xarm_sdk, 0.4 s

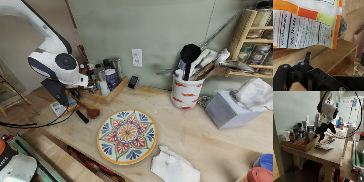R 384 180 65, 16 67 -73, 7 73 68, 88. Camera 110 -494 448, 68 44 -59, 49 -87 -8
arm.set_servo_cartesian([384.0, 180.2, 65.5, 136.8, 4.0, 170.5])
arm.set_gripper_position(850)

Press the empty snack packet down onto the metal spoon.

arm.set_servo_cartesian([377.3, 172.7, 54.3, 138.6, 5.7, 170.1])
